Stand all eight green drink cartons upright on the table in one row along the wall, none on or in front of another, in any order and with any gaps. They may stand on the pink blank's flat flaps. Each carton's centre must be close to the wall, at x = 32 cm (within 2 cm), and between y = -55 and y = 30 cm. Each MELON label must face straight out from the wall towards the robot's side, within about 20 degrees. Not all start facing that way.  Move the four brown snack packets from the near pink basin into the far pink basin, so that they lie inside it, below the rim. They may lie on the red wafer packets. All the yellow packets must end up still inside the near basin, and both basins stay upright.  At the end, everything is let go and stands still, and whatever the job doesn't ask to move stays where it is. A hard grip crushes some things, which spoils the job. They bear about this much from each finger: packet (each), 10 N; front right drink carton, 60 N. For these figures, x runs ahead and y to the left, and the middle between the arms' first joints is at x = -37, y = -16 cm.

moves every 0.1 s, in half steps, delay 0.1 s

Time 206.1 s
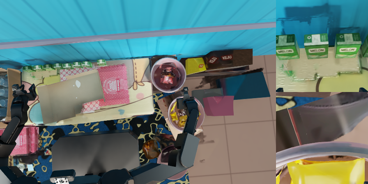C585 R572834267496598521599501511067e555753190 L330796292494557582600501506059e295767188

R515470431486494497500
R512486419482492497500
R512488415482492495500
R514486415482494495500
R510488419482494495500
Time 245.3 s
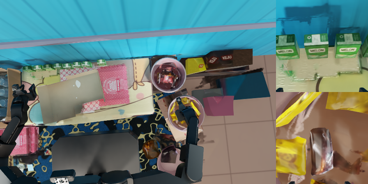C585 R566827247499600501592501538038e560742179 L330796292494557582600501506059e295767188

R513518489
R511516489
R505518490
R501522490
R503524490
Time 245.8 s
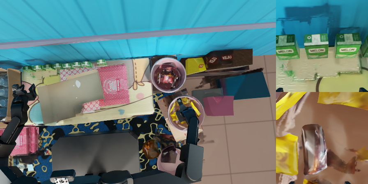C585 R568830246501600501592499539038e560743179 L330796292494557582600501506059e295767188

R503522492
R502514494
R502506494
R504502496
R504502496
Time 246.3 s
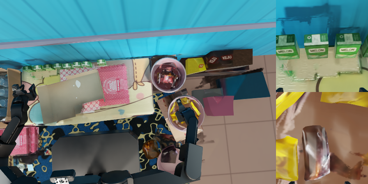C585 R568832245500600500592499539038e560745179 L330796292494557582600501506059e295767188

R504502496
R504502496
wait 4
R496510504
R493522508
R489534511500498500500
R487532515
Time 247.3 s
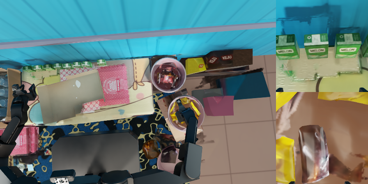C585 R568837245501600499592499539038e559747180 L330796292494557582600501506059e295767188

R491524513
R497512510
R499510508
R499510508
R495514508
